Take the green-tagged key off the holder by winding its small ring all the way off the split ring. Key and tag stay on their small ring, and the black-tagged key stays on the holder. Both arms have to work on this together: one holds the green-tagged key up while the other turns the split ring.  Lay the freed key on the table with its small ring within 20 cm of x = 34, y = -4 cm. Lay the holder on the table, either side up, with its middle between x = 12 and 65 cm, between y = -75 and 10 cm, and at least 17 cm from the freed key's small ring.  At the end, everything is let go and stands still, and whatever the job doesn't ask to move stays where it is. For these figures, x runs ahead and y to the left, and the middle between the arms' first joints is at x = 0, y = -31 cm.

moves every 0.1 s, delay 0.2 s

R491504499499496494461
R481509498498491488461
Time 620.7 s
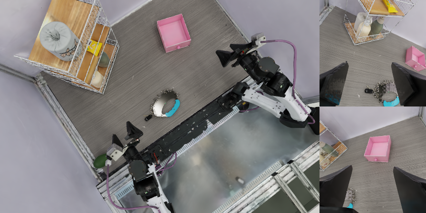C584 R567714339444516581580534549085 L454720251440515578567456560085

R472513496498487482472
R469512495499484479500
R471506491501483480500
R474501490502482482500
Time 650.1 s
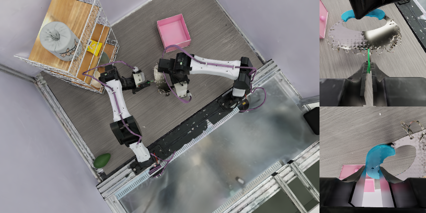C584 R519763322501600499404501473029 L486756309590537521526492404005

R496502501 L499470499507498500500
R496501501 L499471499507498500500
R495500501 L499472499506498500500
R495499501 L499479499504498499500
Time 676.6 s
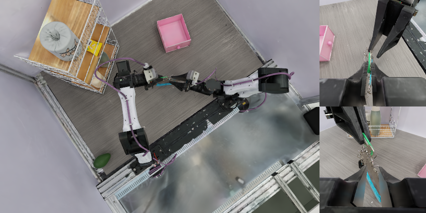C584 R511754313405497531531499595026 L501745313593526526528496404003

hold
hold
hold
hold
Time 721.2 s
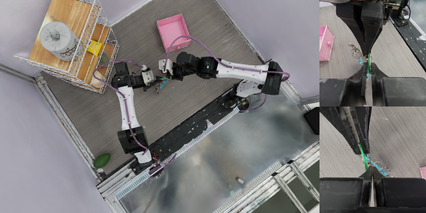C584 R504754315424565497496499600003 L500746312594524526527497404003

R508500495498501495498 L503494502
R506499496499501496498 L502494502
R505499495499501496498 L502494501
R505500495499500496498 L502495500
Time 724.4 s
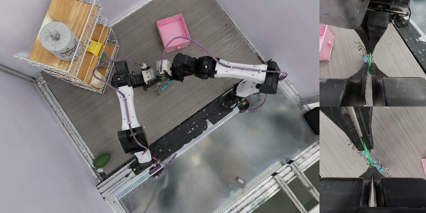C584 R506754314430572499499500600003 L500745313593524526528496404003

hold
hold
hold
hold
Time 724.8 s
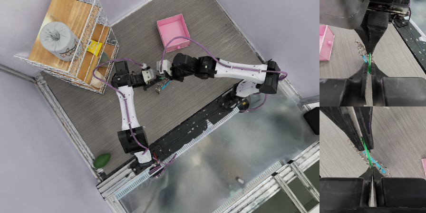C584 R506754314430572499499500600003 L500745313593525526528496404003

hold
hold
hold
hold
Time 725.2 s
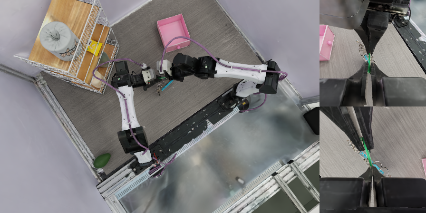C584 R506754314430572499498500600003 L500745313593525526528496404003

hold
hold
hold
hold
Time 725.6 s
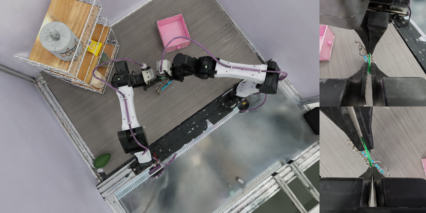C584 R506754314430572499498500600003 L500745313593525526528496404003

hold
hold
hold
hold
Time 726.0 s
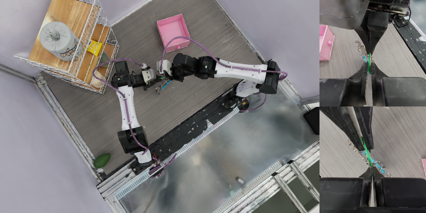C584 R506754314430572499498500600003 L500745313593525526528496404003

hold
hold
hold
hold
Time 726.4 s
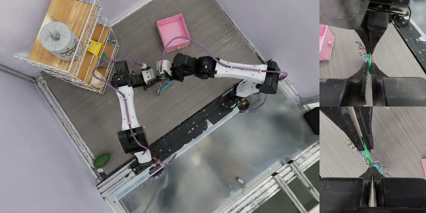C584 R506754314430572499498500600003 L500745313593525526528496404003

hold
hold
hold
hold
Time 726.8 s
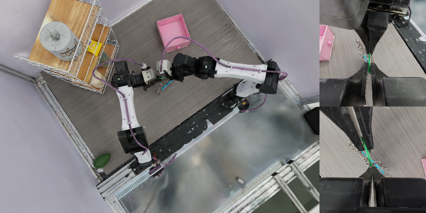C584 R506754314430572499498500600003 L500745313593525526528496404003

hold
hold
hold
hold
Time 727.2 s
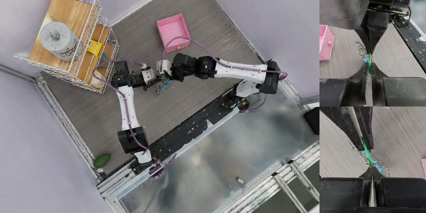C584 R506754314430572499498500600003 L500745313593525526528496404003

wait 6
R500501500501500500521
R500502500501500500521 L499499500500499501498
R502500499500498506519 L500499500
R502496499500495513500
R500492500500493520500 L500506501
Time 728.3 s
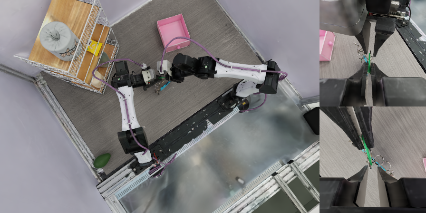C584 R507756314431573499498500600022 L500744313593525526528498404003

R492481501501491528500 L500510501496499500498
R484475501501489532500 L501511501496500500498
R481474500500488533500 L501511500496500500498
R481474500500487533500 L502511500497500500498
